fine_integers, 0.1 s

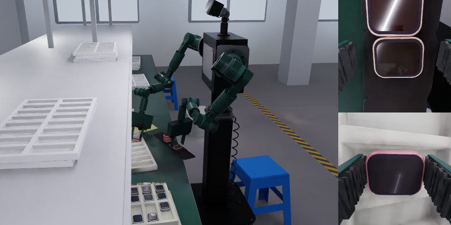R 446 -149 47, 26 31 -91, 93 18 32, 50. L 191 -60 39, 9 -19 -98, -89 -45 0, 70. Camera 435 1775 920, -10 -93 -34, -99 10 0
44604,-14923,4667,19041,24055,6482,5009,19060,-5976,3914,25681,-15802,2723,6980

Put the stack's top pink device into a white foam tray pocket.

44840,-14828,4080,19119,23715,5197,3857,19248,-6028,3311,25698,-15793,2710,6968
